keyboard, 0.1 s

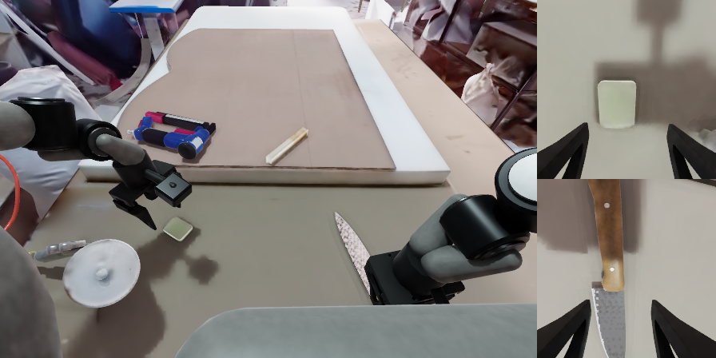R 187 418 155, -1 100 4, -98 0 -21, 47. L -206 423 317, 19 97 -13, -53 -1 -85, 61. Base. Camera 492, 0 72 70, 100 0 0

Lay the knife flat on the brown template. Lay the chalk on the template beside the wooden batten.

R> d1 s3 L> f1 s2
